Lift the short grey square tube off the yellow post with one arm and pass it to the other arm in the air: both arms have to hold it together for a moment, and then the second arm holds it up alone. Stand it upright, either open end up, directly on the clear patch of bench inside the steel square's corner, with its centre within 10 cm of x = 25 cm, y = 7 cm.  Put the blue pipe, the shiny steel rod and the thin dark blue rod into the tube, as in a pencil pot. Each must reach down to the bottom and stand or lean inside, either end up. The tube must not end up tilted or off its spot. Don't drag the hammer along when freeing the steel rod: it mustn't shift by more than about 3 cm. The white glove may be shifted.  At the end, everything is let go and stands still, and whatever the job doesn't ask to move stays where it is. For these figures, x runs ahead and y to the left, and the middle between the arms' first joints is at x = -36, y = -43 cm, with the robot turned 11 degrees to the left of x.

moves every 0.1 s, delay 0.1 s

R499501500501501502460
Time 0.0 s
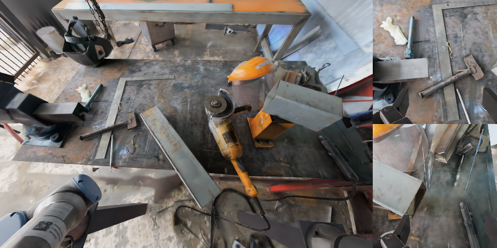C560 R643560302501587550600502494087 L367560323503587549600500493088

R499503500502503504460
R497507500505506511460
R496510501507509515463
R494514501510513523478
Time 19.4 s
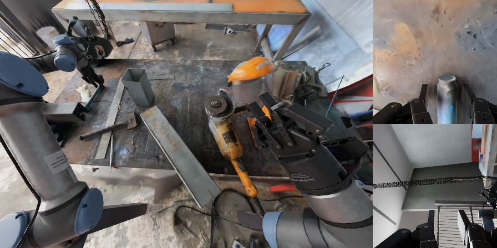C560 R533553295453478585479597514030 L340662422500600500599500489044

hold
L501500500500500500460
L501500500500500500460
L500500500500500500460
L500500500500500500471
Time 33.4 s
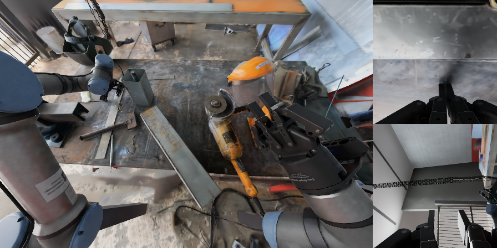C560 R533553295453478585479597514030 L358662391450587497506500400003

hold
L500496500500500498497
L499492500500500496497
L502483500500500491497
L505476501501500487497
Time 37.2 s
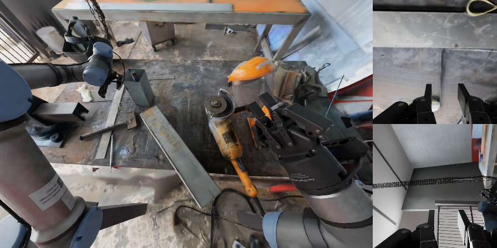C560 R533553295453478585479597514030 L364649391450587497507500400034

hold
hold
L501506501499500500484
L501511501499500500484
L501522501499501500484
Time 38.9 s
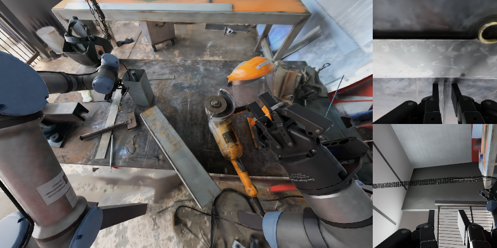C560 R533553295453478585479597514030 L365662391450587496506499400011

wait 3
L500496500500500498497
L500492500500500496497
L503481500501500489497
L505472501502500485497
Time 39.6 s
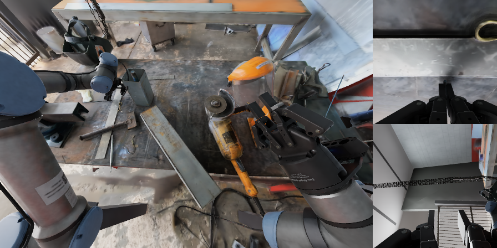C560 R533553295453478585479597514030 L365661391453588496506499400003

L509458502502500477497
L511452502502500472497
L508444502503499466497
L505443501503499463497
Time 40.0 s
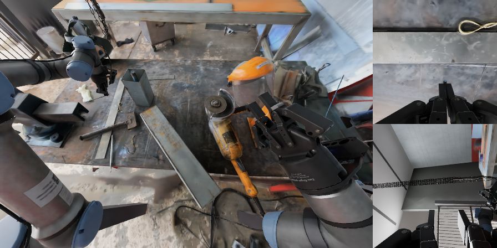C560 R533553295453478585479597514030 L369647391482598498506499400003

L500446501503500465497
L498450502503500467497
L502456501502501476497
L507458501501502482497
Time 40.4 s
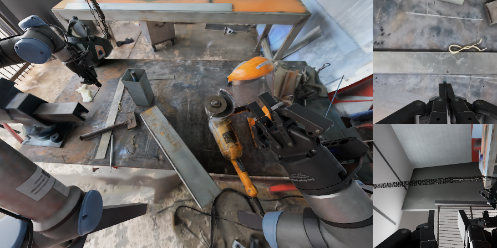C560 R533553295453478585479597514030 L370628391525597500506499400003

L518453501500504487497
L523445502500504486497
L530434503500505485497
L533429503500505483497
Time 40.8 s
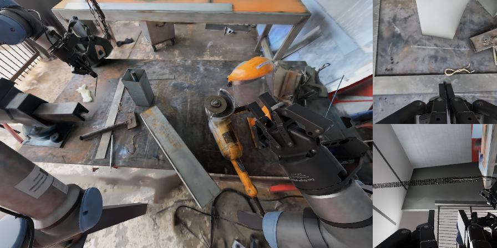C560 R533553295453478585479597514030 L376611391543590498501497400003

L535425504500506482497
L536427504500507482497
L536427505500507482497
L537428505500507481497
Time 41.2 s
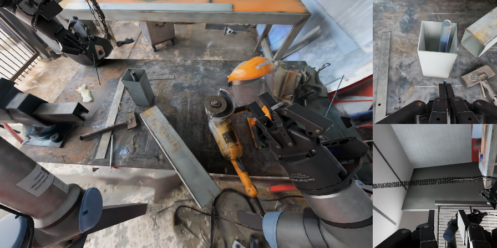C560 R533553295453478585479597514030 L389584392562578494493498400003

L542439505499506483497
L546450505500505486497
L556472504500503491497
L562485503500502494497
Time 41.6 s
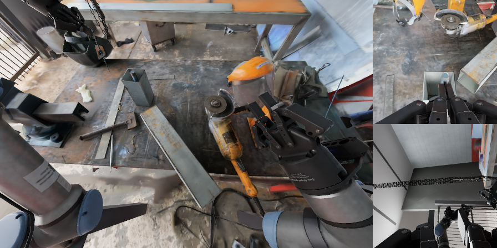C560 R533553295453478585479597514030 L405563394576564488485499401003

L561499501
L554500500
L538502499
L526500499
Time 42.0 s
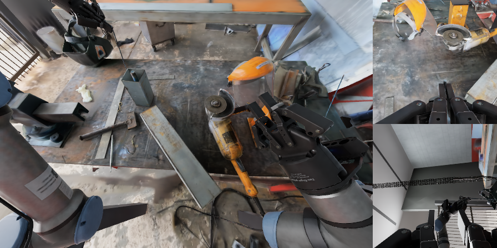C560 R533553295453478585479597514030 L425562395578561487484499401003

L510500499
L505499500
hold
L500498500
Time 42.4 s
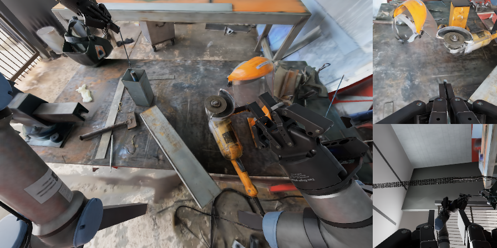C560 R533553295453478585479597514030 L430563395578561487484499401003

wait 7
L499505500
L499510500
L498525500
L497535500
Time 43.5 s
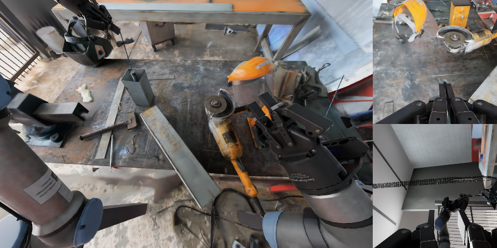C560 R533553295453478585479597514030 L430565395578561487484499401003

L496548500500499501497
L495552501
L495556500
L494556500499500501497
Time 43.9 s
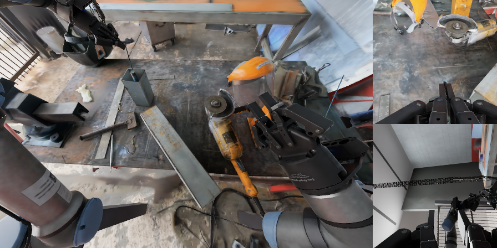C560 R533553295453478585479597514030 L429581395578562488485500401003

L495557500
L494557501
L495550501
L496543501
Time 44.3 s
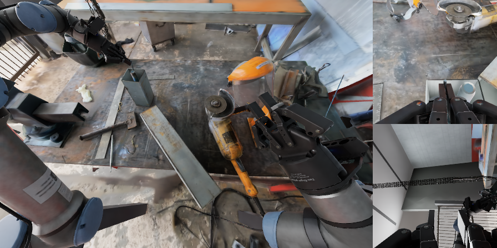C560 R533553295453478585479597514030 L427601395577562487485499401003

L497530500
L498523500
L498515500
L499514500
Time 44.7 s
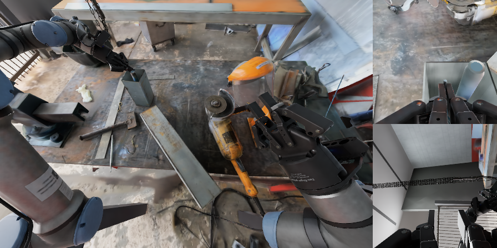C560 R533553295453478585479597514030 L426611395577562487485499401003

L499508500
L499505500
L499502500
L499502500
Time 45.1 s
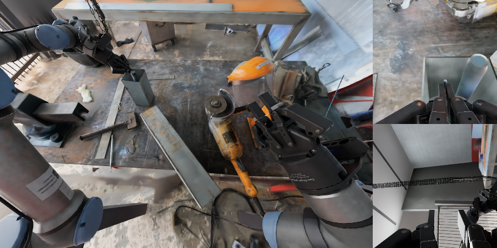C560 R533553295453478585479597514030 L426614395577562487485499401003

L499502500
hold
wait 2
L500500500499500501514
L500500500499500501507
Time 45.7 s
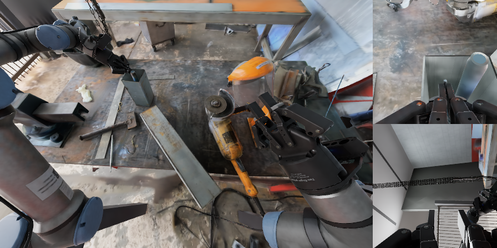C560 R533553295453478585479597514030 L426614395577563487485499401003

L500500500500500500507
hold
hold
hold
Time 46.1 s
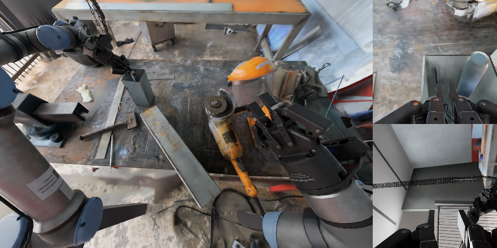C560 R533553295453478585479597514030 L426614395577562487485498401010

hold
hold
hold
hold
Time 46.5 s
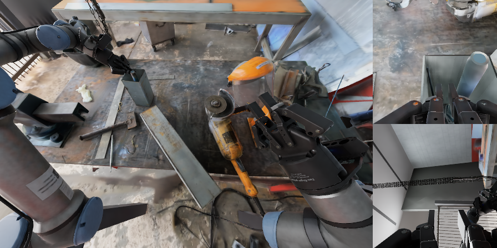C560 R533553295453478585479597514030 L426614395577563487485498401010

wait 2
L499494501500500500509
L498488501500500500509
L496474501500500500509
L494464500
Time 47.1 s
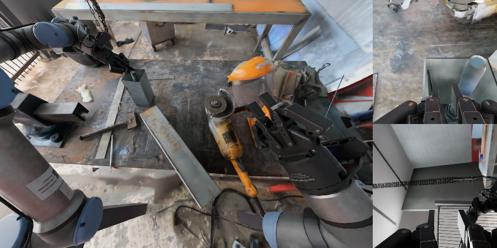C560 R533553295453478585479597514030 L425611395577563487485498401018

L493462496499498501500
L492468490498495502500
L493481476496490504500
L493491466494486506500
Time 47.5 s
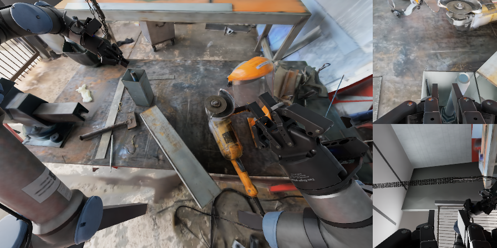C560 R533553295453478585479597514030 L423599393576564489489497401019

L492500450491481508500
L490503442490477509500
L489505431489473510500
L489505428488471511500
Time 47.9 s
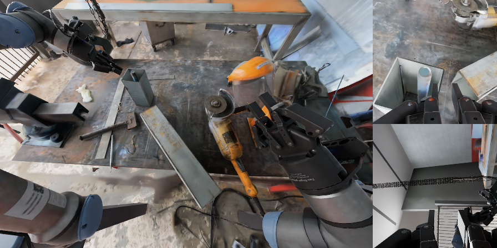C560 R533553295453478585479597514030 L420598375571571500514486402019

L488505425487471512500
L488506425487471512500
L488508425488470512500
L488509425488470512500
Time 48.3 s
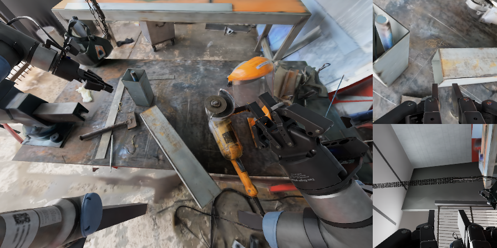C560 R533553295453478585479597514030 L415599348557581512551477417019

L487515426487469512500
L486521427486469512500
L486531430486468512500
L487537433487469513500
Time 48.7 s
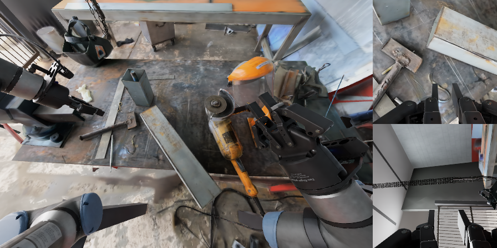C560 R533553295453478585479597514030 L410605321537591517582476448019

L487545438487470513500
L486550441487470512500
L486552446488471511500
L487552448488472511500
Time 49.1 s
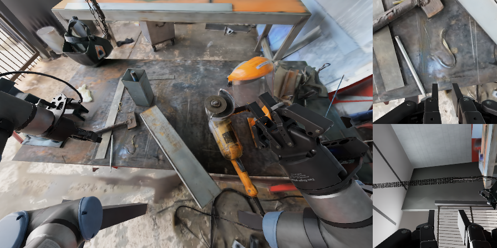C560 R533553295453478585479597514030 L405621298516598511598485487019

L490546456490476510500
L491542462491479508500
L494536475494487505500
L496534483496492503500
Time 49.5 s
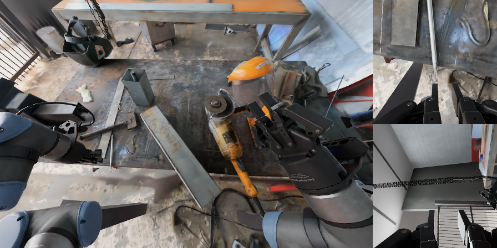C560 R533553295453478585479597514030 L401637283502600502598498518019

L499527493498497502500
L500521496
L501512499
L500506498
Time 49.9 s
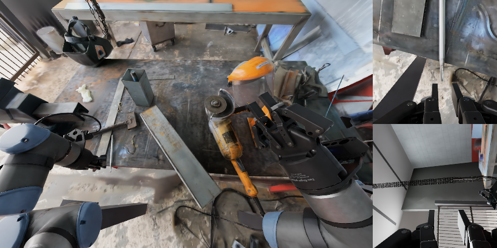C560 R533553295453478585479597514030 L400646280500600500597500523019

hold
hold
hold
hold
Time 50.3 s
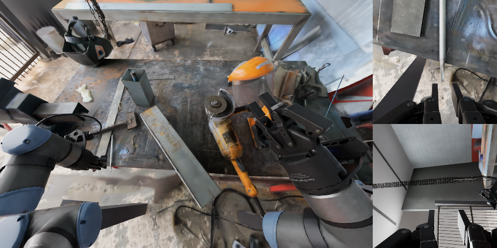C560 R533553295453478585479597514030 L400647280500600500597501523019

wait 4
L500505500
L500510499
L501522498501501499500
L501531498
L500534498
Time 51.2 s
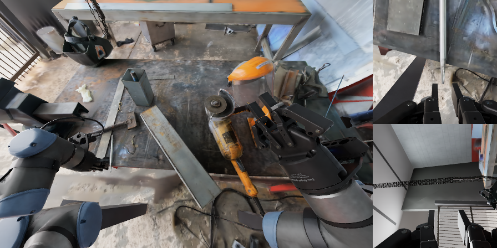C560 R533553295453478585479597514030 L400652279500600500598500522019

L500529499
L500520500
L500514500
L500506500
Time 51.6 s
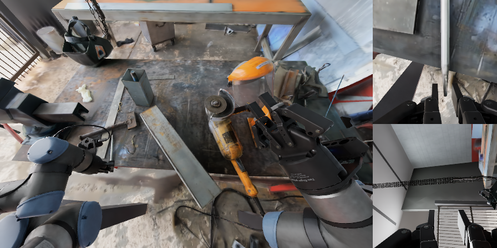C560 R533553295453478585479597514030 L400662279500600500598500522019

L500502500
hold
hold
L500499501500500500481
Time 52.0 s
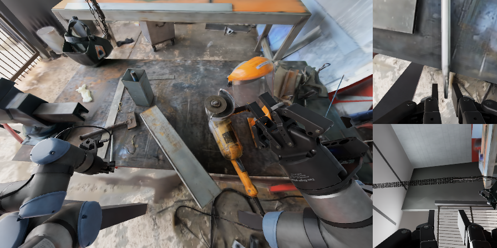C560 R533553295453478585479597514030 L400663279500600500598500522019

L500499501500500500481
L500499501500500500481
L500500500500500500494
L500500501500500500494
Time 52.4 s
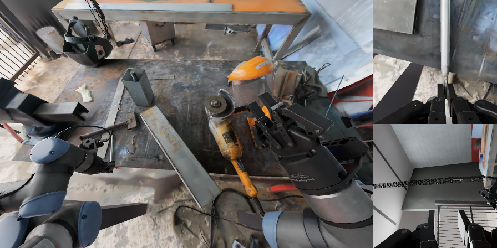C560 R533553295453478585479597514030 L400663279500600500598500522006

L500500501500500500493
L501496497498500500494
L502492493496500499493
L502479491492500498493
L502469491489500497493
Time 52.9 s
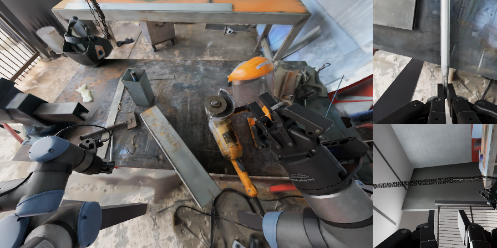C560 R533553295453478585479597514030 L401661277501600496598500522006

L501450496484500496493
L501439499480500495493
L504428511478497492493
L509427518477494490493
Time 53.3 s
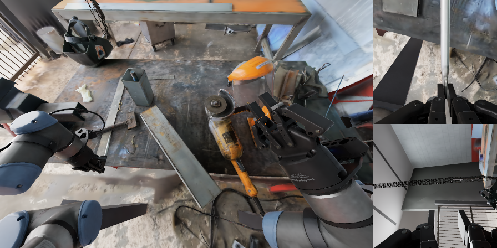C560 R533553295453478585479597514030 L401643276507597476597499522006

L516430532480488487493
L520435539481485485494
L521439547483482483493
L520439550483481483493
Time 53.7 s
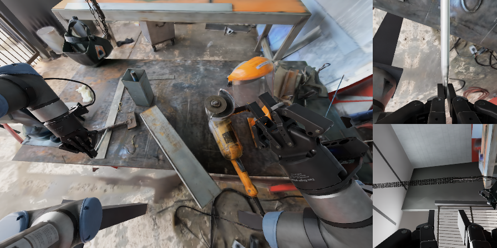C560 R533553295453478585479597514030 L407617287527585454592490538006

L516441553484480483493
L514442554484480483493
L509444557484480483493
L507444558484480483493
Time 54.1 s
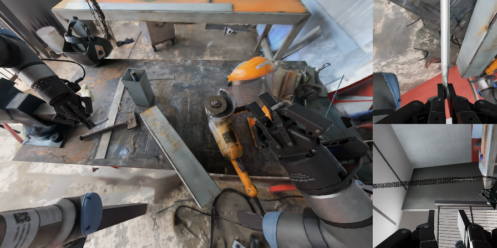C560 R533553295453478585479597514030 L413595307556565449577482562006

L502446561483480482493
L500447562483480482493
L496450565483479482493
L494453566483479482493
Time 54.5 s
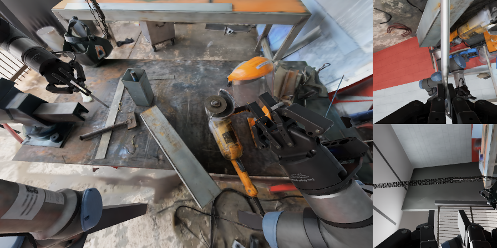C560 R533553295453478585479597514030 L414575329581539455554483583006

L493458569483480482493
L493462571484481483493
L497471573486483485493
L501478574488485487493
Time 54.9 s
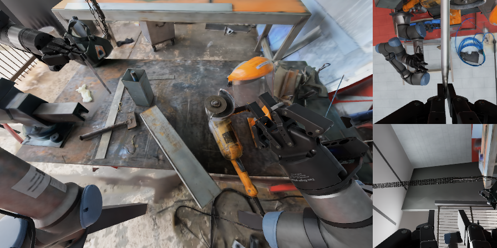C560 R533553295453478585479597514030 L412560354595512473528493596006

L511490570493491492493
L518498566496495496493
L522504557
L521505551
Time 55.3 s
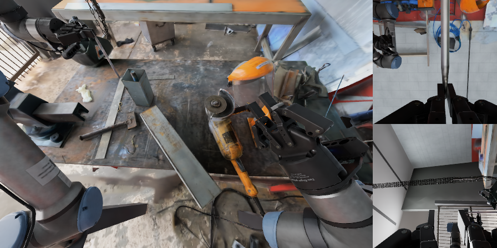C560 R533553295453478585479597514030 L417556379599500483517500599006

L515504535
L510504523
L504502510
L502502504
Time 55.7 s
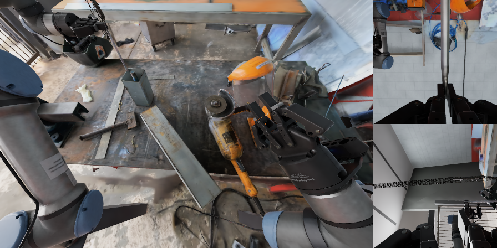C560 R533553295453478585479597514030 L422557391599500484516500599006

hold
hold
hold
hold
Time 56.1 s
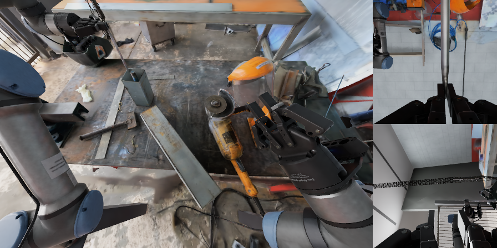C560 R533553295453478585479597514030 L422557392599500484516500599006

L500504500500500501493
L500509500500500503493
L500522500501500503493
L500531499501500503493
L500544499
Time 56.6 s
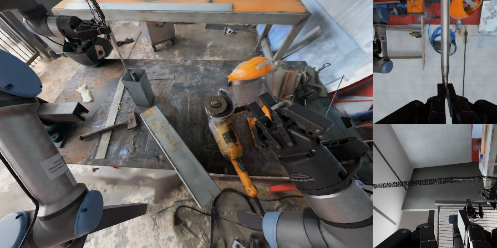C560 R533553295453478585479597514030 L422563392599503484516500599006

L500549499
L499555500
L499555500
L499557500
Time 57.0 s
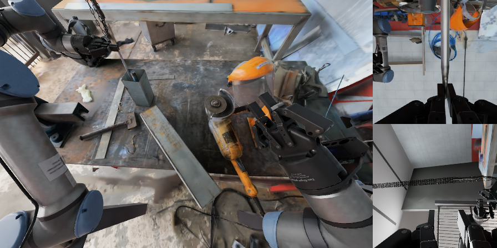C560 R533553295453478585479597514030 L422581392599504484516500599006

L499557500
L498550500
L498543501
L498529501
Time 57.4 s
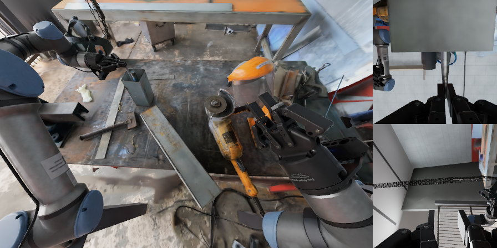C560 R533553295453478585479597514030 L422600392599504484516500599006

L499522500
L499514500
L499513500
L499507500
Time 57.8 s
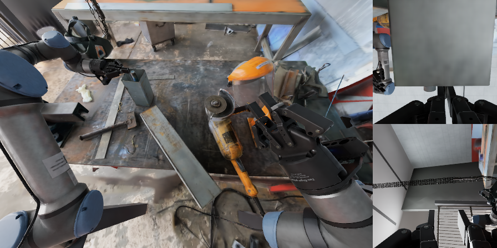C560 R533553295453478585479597514030 L422607392599504484516500599006

L499504500
hold
hold
hold
L499501500500500500514
